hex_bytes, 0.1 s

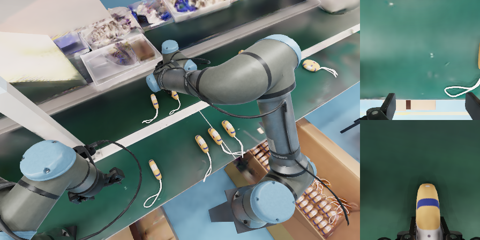R -46 817 671, 0 100 -1, 75 1 67, 27. L -245 621 96, 0 100 0, 86 0 51, 88. Camera 822, 0 86 51, 100 0 0

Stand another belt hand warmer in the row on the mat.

7FC7FC733800800800FFD800800800800800800009
